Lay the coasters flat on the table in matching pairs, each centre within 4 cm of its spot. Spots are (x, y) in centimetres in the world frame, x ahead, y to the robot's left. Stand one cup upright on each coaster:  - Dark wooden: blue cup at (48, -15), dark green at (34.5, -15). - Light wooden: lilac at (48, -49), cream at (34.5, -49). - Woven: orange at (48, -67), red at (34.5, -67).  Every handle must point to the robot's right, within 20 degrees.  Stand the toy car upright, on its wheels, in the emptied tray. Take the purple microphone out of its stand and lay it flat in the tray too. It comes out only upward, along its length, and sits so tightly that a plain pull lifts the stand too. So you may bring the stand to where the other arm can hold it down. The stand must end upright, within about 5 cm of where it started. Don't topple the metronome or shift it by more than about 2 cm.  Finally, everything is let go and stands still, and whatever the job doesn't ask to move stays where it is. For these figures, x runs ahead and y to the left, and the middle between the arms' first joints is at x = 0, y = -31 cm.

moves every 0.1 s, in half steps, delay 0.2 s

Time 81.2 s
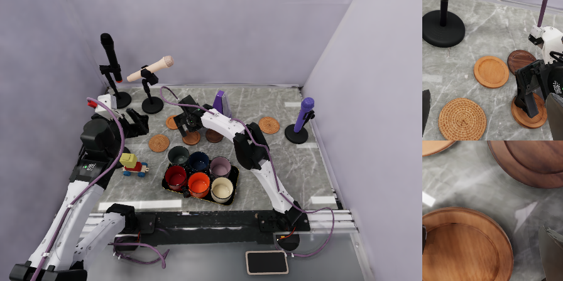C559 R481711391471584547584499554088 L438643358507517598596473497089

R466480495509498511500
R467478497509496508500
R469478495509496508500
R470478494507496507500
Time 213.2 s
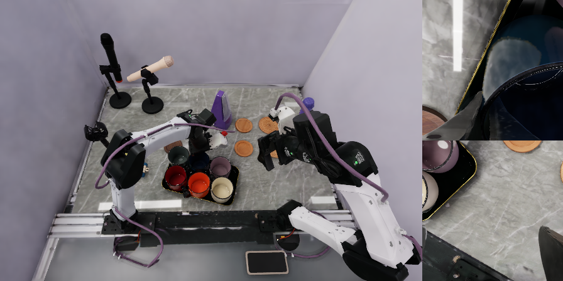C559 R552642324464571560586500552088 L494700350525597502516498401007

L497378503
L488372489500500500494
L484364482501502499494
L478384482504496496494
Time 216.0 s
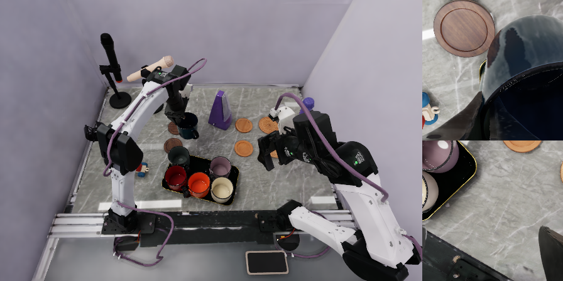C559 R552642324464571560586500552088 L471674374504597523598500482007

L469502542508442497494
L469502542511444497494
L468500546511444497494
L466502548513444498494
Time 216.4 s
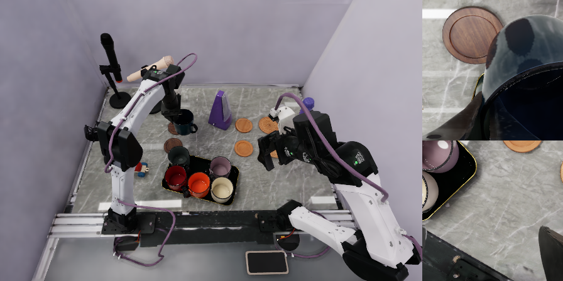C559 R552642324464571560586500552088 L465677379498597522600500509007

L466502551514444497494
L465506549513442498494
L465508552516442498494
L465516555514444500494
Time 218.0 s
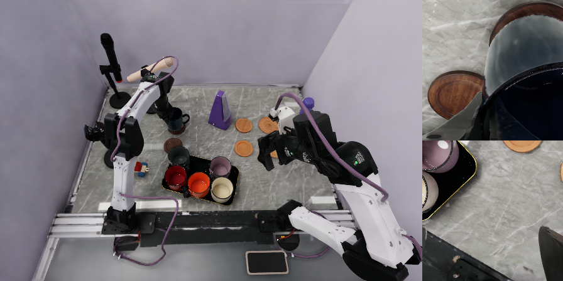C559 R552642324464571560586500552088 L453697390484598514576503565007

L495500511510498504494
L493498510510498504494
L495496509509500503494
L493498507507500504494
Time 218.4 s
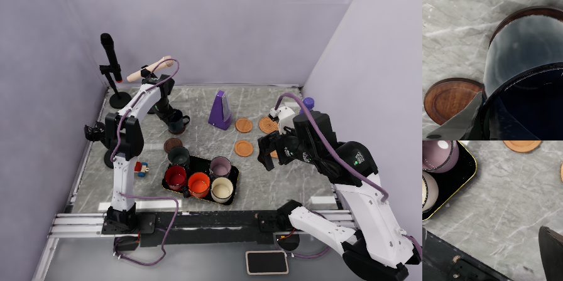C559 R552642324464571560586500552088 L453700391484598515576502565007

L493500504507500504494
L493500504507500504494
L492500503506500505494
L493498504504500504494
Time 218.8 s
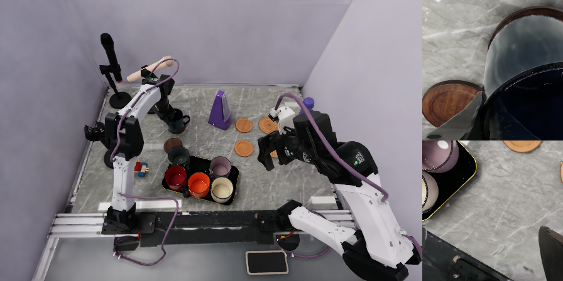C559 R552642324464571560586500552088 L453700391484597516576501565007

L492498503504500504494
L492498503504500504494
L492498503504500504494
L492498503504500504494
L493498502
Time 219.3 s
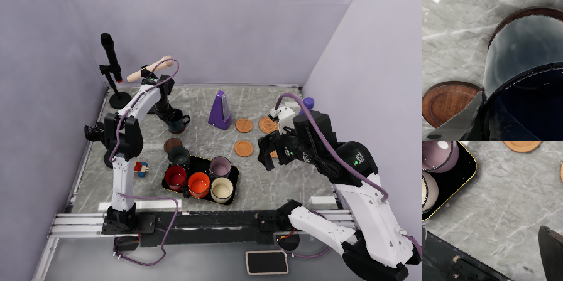C559 R552642324464571560586500552088 L453700391485597517576501565007

L493498502
L494498500
L496498499
L497498497
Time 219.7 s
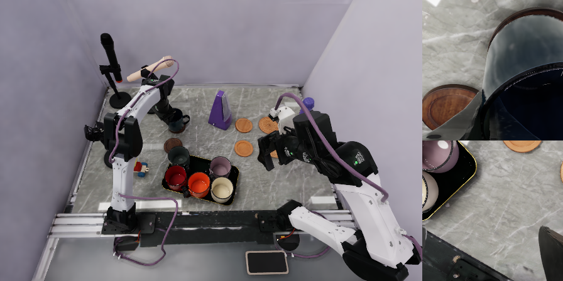C559 R552642324464571560586500552088 L453700392484597518576500565007

L497496497
L498498496
L498498496
L498498496
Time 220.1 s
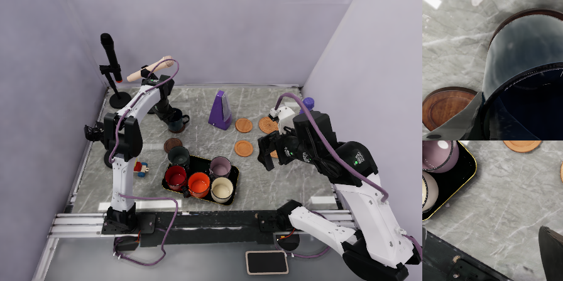C559 R552642324464571560586500552088 L452700392483597519576501565007

L500498497
L498498496
L500496497
L500498497
L500498497
L500496497
L500498497
L500498497
L500498497
L500498497499500501524
L501498499500500500524
L500498500500500500522
L503496506
L504496507
L504496507
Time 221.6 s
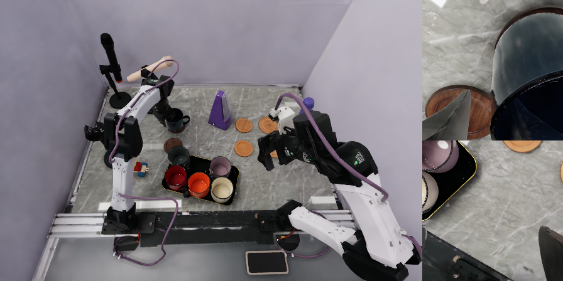C559 R552642324464571560586500552088 L452700391482597517576503565029

L504496507
L504496507
L503498506
L504482504506500497500
L504466504510500495500
L504418504521500492500
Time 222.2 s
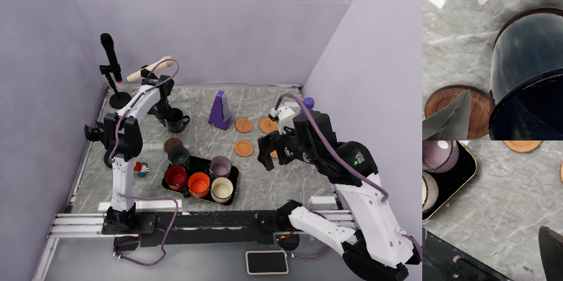C559 R552642324464571560586500552088 L452700391482597518576502565029

L503374506534500490500
L506378503527500492500
L508404497517502494500
L512452490503504497500
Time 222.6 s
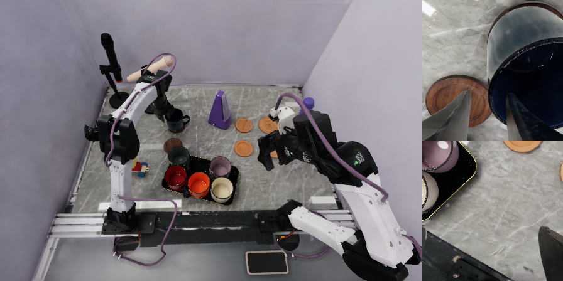C559 R552642324464571560586500552088 L452685392485594530575491565029

L515492475490506502500
L523504461486512503500
L531498458487516505500
L549506442487526505500
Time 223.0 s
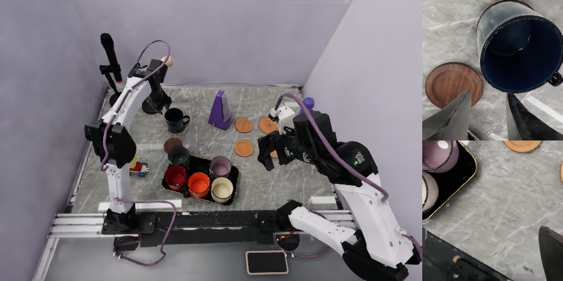C559 R552642324464571560586500552088 L452677391486593533575489565029

L558508426486532506500
L553512423486530506500
L548522419486532506500
L544534418488532507500
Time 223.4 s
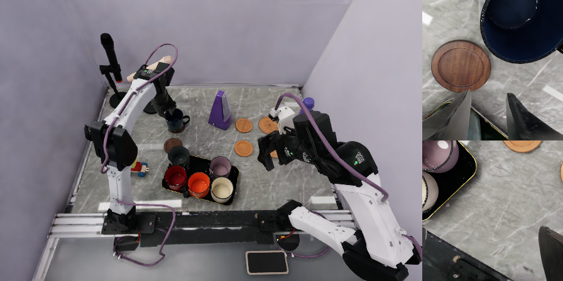C559 R552642324464571560586500552088 L460676383487594531583493555029

L538542421488532507500
L549528428494534503500
L554516433500534500500
L550510440501530499500
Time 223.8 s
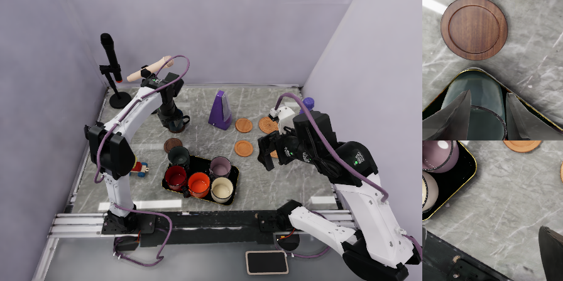C559 R552642324464571560586500552088 L465679370488596526590500543029

L554506436499532499500
L554508433496534499500
L552514433493534499500
L547524432492534500500
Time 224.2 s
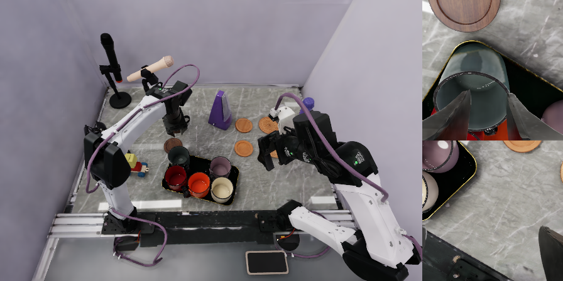C559 R552642324464571560586500552088 L472677361492595529596499529029

L542528438492530500500
L535530448492524500500
L530536459493520499500
L526538469493516499500
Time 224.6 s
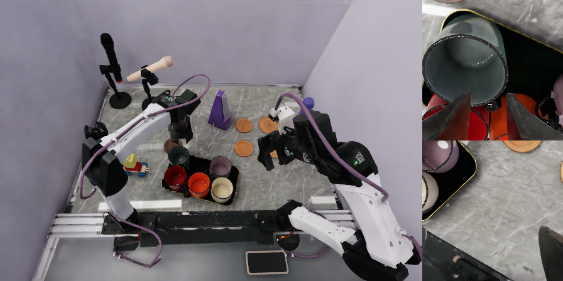C559 R552642324464571560586500552088 L478678351495596528599501515029

L519538477494514497500
L519536482494512497500
L516536485496508496500
L515536487496508496500
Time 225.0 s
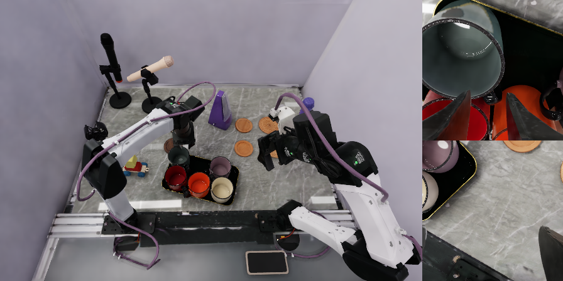C559 R552642324464571560586500552088 L479681348495596527599502510029

L515538487496508496500
L515536487496508496500
L517534488496508496500
L515528487496506496500
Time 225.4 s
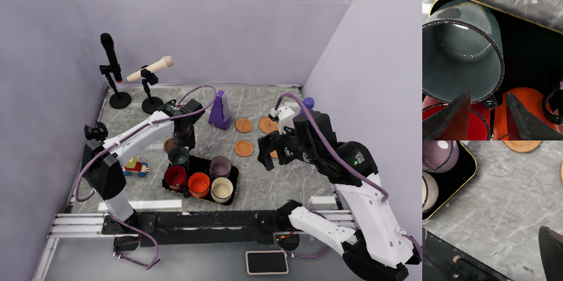C559 R552642324464571560586500552088 L480684348496596527600502509029

L514524488496506496500
L514520488494506497500
L511520488496506499500
L511520488496506499500
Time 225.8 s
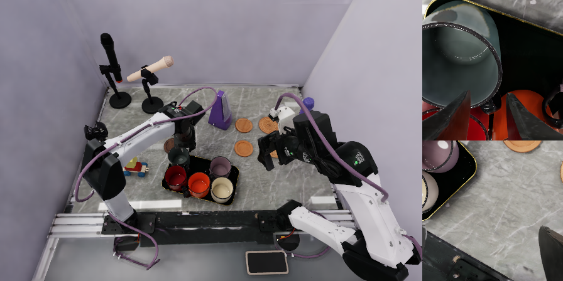C559 R552642324464571560586500552088 L480685348496596527600501508029

L511520488496506499500
L510518490496504499500
L505512494
L504506498
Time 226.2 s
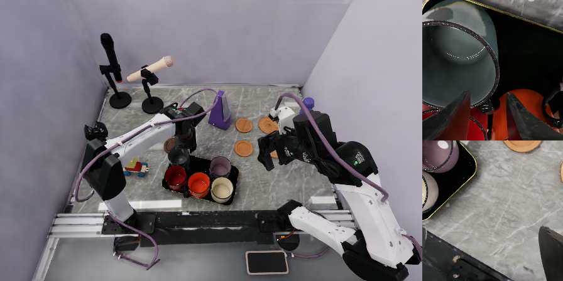C559 R552642324464571560586500552088 L481687347497596526600501506029

L501506499
hold
hold
hold
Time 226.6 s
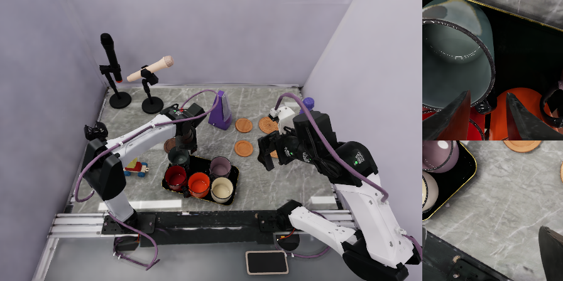C559 R552642324464571560586500552088 L482687346498597526600500506029

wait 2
L502524504
L503542508
L506552511
L507542512
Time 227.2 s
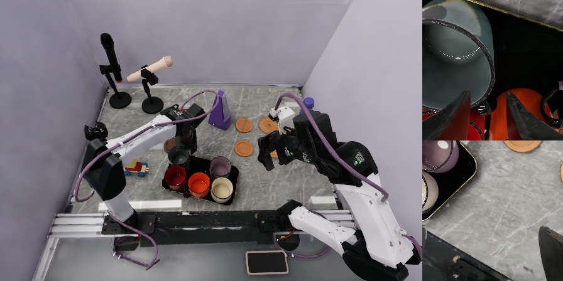C559 R552642324464571560586500552088 L482689346498597525600501506029

L506536514
L505530510
L503530508
L502528507
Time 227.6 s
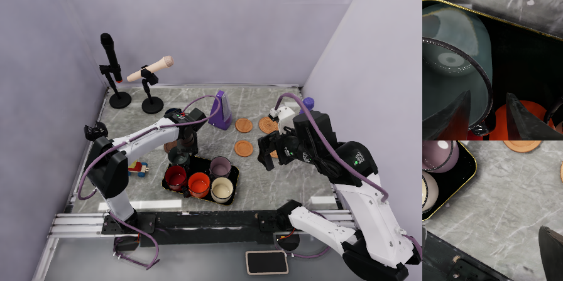C559 R552642324464571560586500552088 L482695347498597525600501506029

L503526508
L502526507
L500526506
L500526506
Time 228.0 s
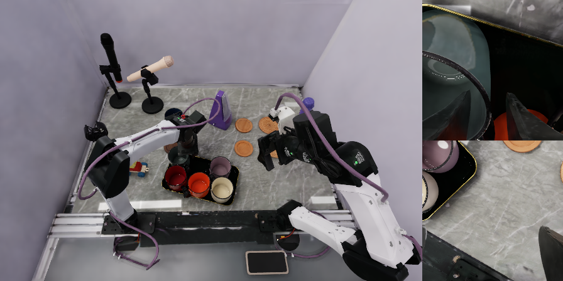C559 R552642324464571560586500552088 L482698347498597525600500506029

L499520507
L499514507
L500510506
L499508504
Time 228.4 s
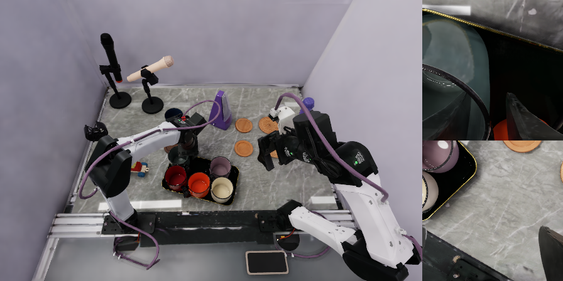C559 R552642324464571560586500552088 L482700347498597526600500506029

L497508503
L497508503
L496504502
L497502500
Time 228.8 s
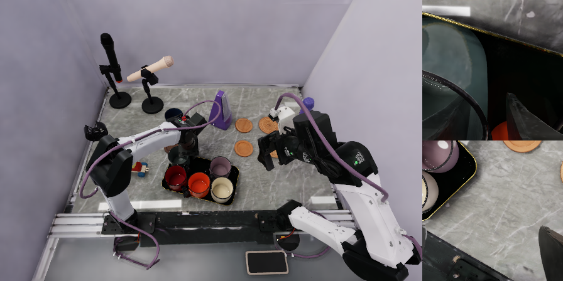C559 R552642324464571560586500552088 L483701347498597525600500506029

hold
hold
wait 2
L499498501500500500470
L500498500500500500470
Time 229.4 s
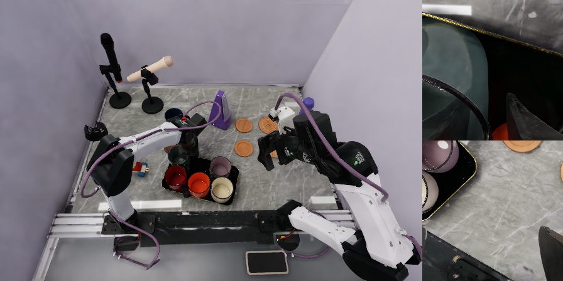C559 R552642324464571560586500552088 L483701347498597525600501505029

L500498500500500500481
L500498500500500500494
L499498501500500500494
L499498501500500500494
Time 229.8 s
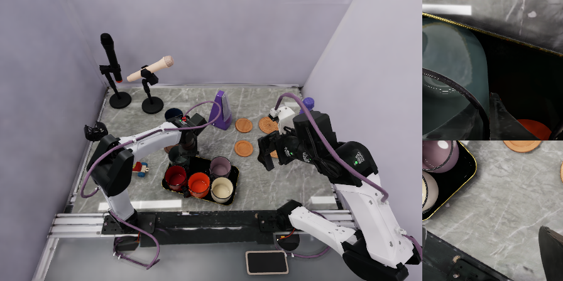C559 R552642324464571560586500552088 L483701347498597525600501505007

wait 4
L500486503
L500474503
L500442506
L500410506
L502382507
L497372503
L491358495503498497494
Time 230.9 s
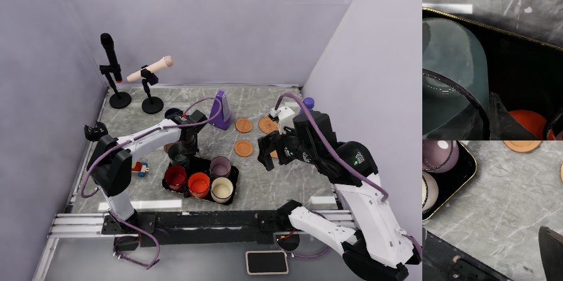C559 R552642324464571560586500552088 L484693349499597526600500505007

L487346488505498494494
L483374486504496496494
L481404485503494497494
L478440485500492500494
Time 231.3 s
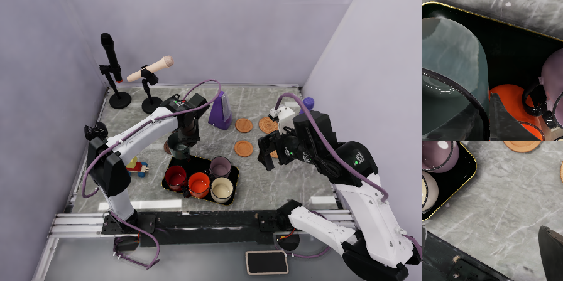C559 R552642324464571560586500552088 L485674351502595530600497505007

L480458489497490500494
L484466499501488499494
L489470506503486497494
L488482516503478497494
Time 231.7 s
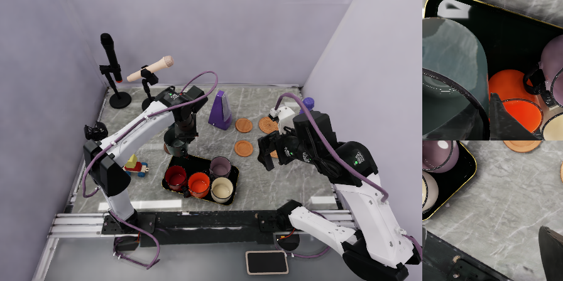C559 R552642324464571560586500552088 L483669349500596528600498506007

L484490523503470497494
L477506539503456497494
L470518549501448499494
L466530553501442501494
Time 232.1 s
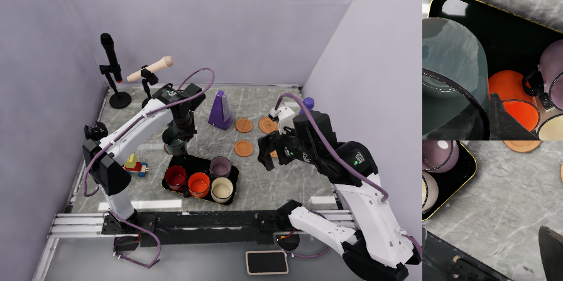C559 R552642324464571560586500552088 L481669351498596527599498515007

L465538558503440503494
L468532560504440504494
L471526563506440503494
L471518566507438501494
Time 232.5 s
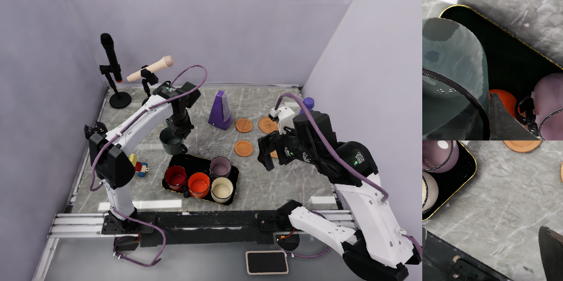C559 R552642324464571560586500552088 L476676358490597522592501540007

L471506569511438497494
L467502568514438497494
L461504565513438495494
L462516563510440498494
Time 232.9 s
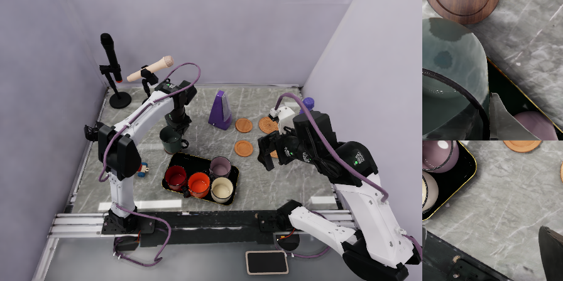C559 R552642324464571560586500552088 L472682367484597518578502563007

L462528563508442500494
L472536550504454504494
L480538539502466504494
L490518526504478504494
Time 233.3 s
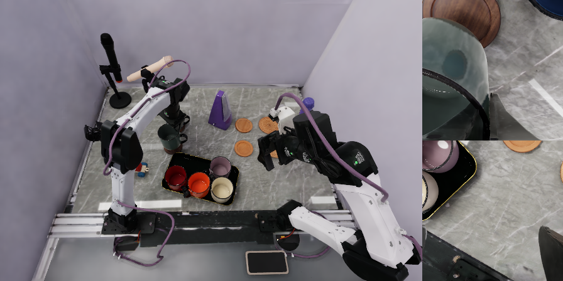C559 R552642324464571560586500552088 L466689374480597512560502580007

L496512519506486503494
L496506516510490501494
L495504511509492503494
L492514506506492503494
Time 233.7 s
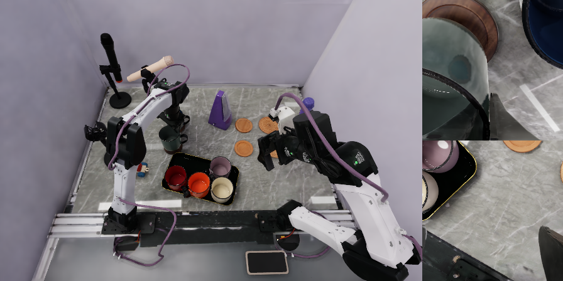C559 R552642324464571560586500552088 L466694376478597510554503584007

L492512503504492504494
L492512503504492504494
L492508503504494504494
L492510503504494504494
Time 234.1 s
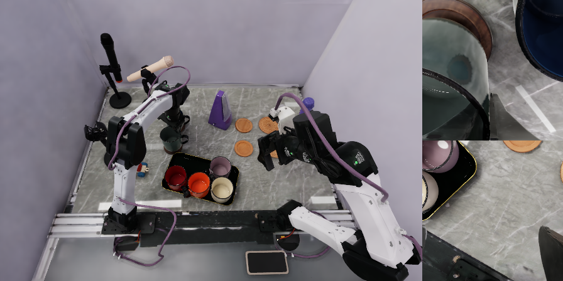C559 R552642324464571560586500552088 L466697377478597511554503584007

L490508502503494503494
L490506502503494503494
L490502502503494503494
L490502502503494503494
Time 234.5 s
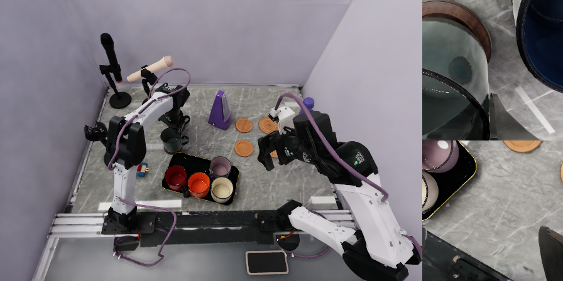C559 R552642324464571560586500552088 L466700377478597511554502584007

L490502499503494503494
L490500499502494504494
L490496499502494504494
L490496499502494504494
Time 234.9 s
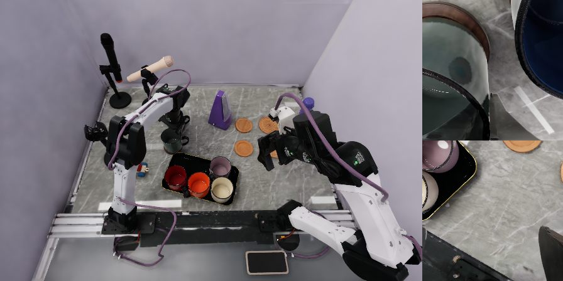C559 R552642324464571560586500552088 L466700377479597511554502584007

L490496499502494504494
L490496499502494504494
L490496499502494504494
L490496499502496504494
L490496499
L492496500
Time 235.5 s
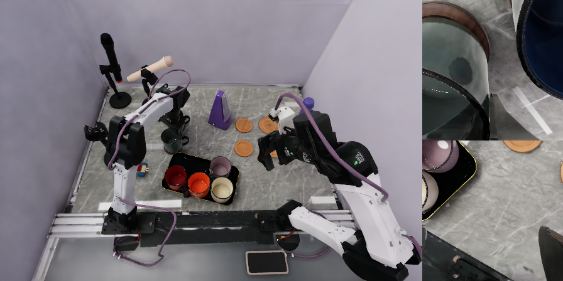C559 R552642324464571560586500552088 L466700377478597511552502585007

L493496499
L493498499
L496496499
L503494500
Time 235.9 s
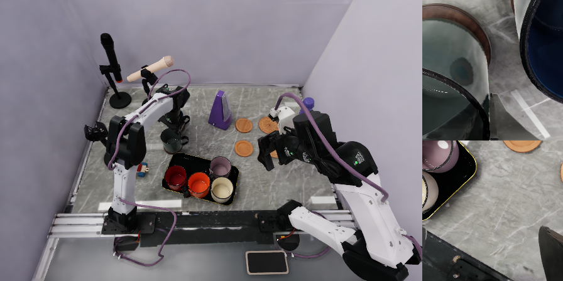C559 R552642324464571560586500552088 L465701377475596511551503586007

L506494500
L506494500
L506494500
L506494500
L506494500
L506494500
L506494500
L506494500
L504494501
L504494501
L504494501
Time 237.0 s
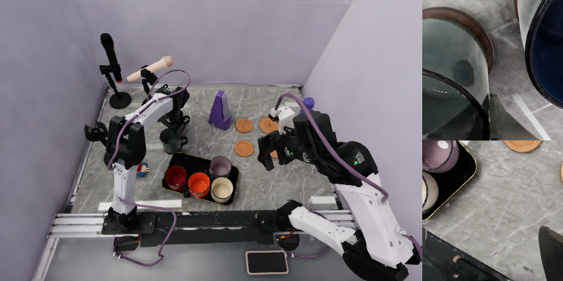C559 R552642324464571560586500552088 L464701377475596511551503586007

L504496501
L501496501
hold
hold
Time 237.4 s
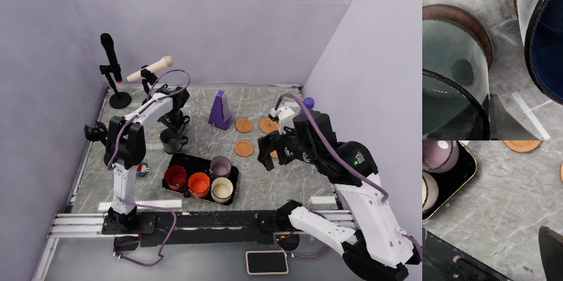C559 R552642324464571560586500552088 L465701377476596511551503586007

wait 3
R488510507489510503460 L500500503501500499524
R475520515477520504460 L501500501501500499524
R462528520469528507460 L501500501500498500521
R456534524465536505480 L500506500
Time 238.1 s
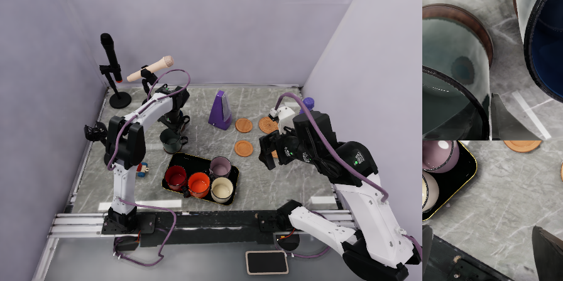C559 R551643324464572559586503550050 L465699377477596512552502586028

R457534520465542505484 L500498500501498499500
R458532518466544504493 L500482500506498497500
R461528515470546505500 L500454500513498495500
R460532517470548502500 L500428500518498492500
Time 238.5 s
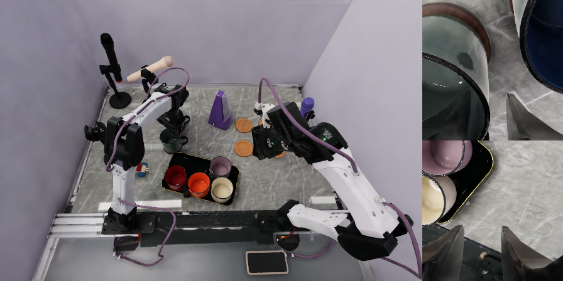C559 R543651329472583547593511536031 L465698377477596514552500586029

R457540517470550500500 L500442500515498492500
R455544516472550498500 L500468497508498497500
R455544516472552498500
R457542514473552497500 L500516497
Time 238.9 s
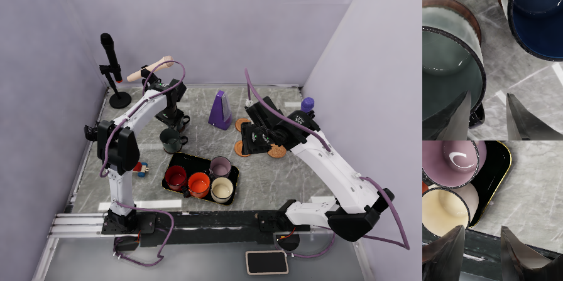C559 R535658333480590538598515515030 L465687378481595523551489585029

R457536514474552498500 L500518497
R455534513474552498500 L500518497
R456530509474552498500 L500518497
R456528506472552498500 L500518497
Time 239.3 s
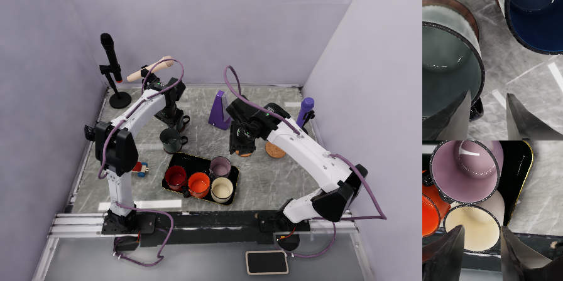C559 R527666336488595528599515492030 L465687378482595523551489585029

R456528500472552498500 L500516497
R456526497472550498500 L500516497
R457530493470550497500 L500514497
R456530492470550497500 L500508497
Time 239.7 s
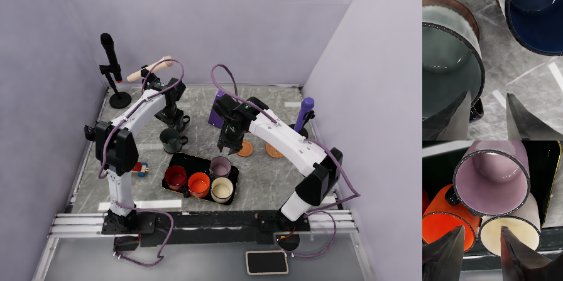C559 R519671339494598519594512468030 L465688378481596522551490585029

R459538491472550495500 L500504497
R464540488473546494500
R473536485476540494500
R483530486480530495500
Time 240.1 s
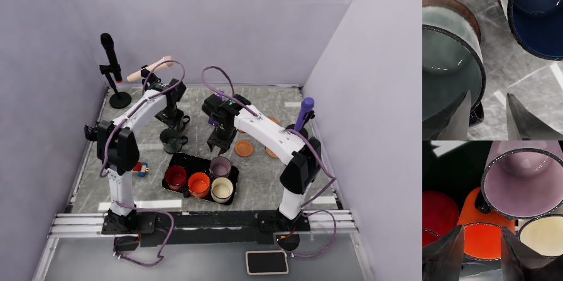C559 R511678341497600509585507448030 L465688378481596522551491586029

R491524486486522495500
R497520486490514496500
R498520487491512497500
R501524487491508495500
